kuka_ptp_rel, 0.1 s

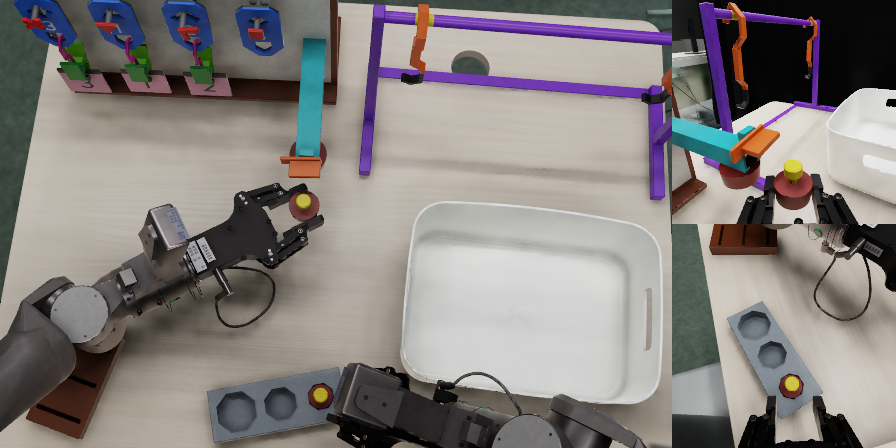R joints 1 49 -62 -116 12 26 10, 195 3 66, 20 68 -71, 96 -28 0, 34. L joints -16 36 65 -63 -41 -45 -25, 400 63 96, 51 -86 -1, -86 -51 0, 33. Camera 124 9 975, 28 2 -96, 7 -100 0

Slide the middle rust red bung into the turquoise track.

R: GRIP(35.1)
L: PTP_REL {A1 -0.13, A2 -0.10, A3 -0.02, A4 0.19, A5 -0.10, A6 0.00, A7 -0.14}
L: GRIP(21.3)
